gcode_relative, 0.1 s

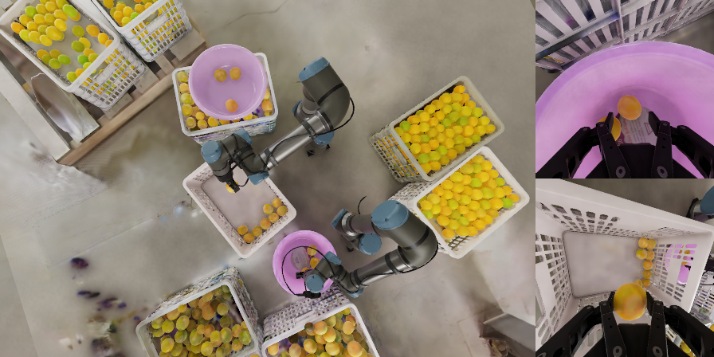R 530 -214 301, -1 41 -91, -34 86 39, 59. L 344 374 75, 2 17 -98, 94 -35 -5, 68. Camera 403 -102 1473, -4 -7 -100, -93 37 1

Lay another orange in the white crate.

T1 G91 G1 X4.7 Y9.7 Z-10.1 A0.5 B0.5 C0.0 S19.0
T2 G91 G1 X0.0 Y0.0 Z0.0 A0.0 B0.0 C0.0 S68.0
